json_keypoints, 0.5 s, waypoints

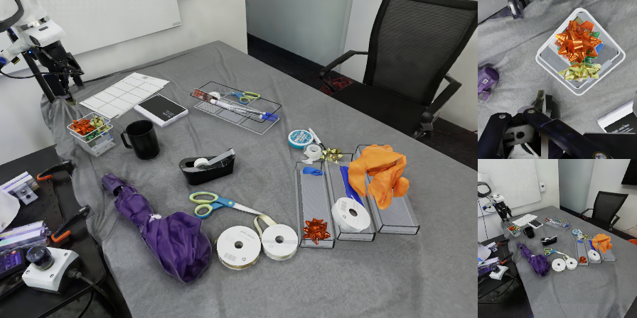R 311 179 196, 10 -6 -99, 49 87 0, 88. Camera 285 -726 614, 39 63 -68, 82 -57 -6
{"arm": {"points": [298.9, 185.6, 315.7, 284.4, 131.6, 196.4, 337.1, 226.3, 196.4]}}

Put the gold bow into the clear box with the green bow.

{"arm": {"points": [300.9, 187.8, 314.6, 286.0, 134.0, 195.3, 338.5, 228.6, 195.2]}}
